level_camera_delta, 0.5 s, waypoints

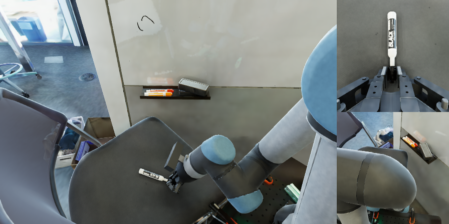R 14 657 338, -41 90 17, 36 -1 93, 17. Camera 648, 0 68 73, 100 0 0

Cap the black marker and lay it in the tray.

R495500503500500500484
